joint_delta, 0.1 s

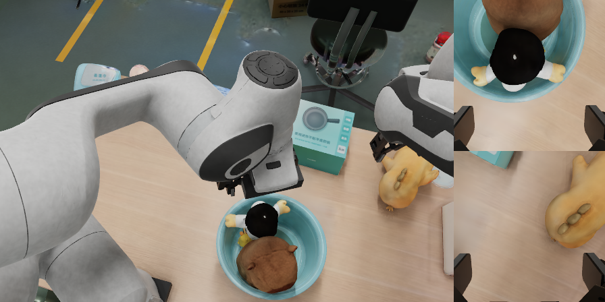R joints 18 -24 -18 -152 -9 129 -63, 393 -249 245, 0 1 -100, 42 -91 -1, 85. L joints -31 -41 -14 -160 -10 120 70, 230 22 275, 1 0 -100, -48 88 0, 85. Camera -109 -14 968, 49 13 -86, 26 -97 0

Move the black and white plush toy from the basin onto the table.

R500498501489493508497501 L486519483495489525488500
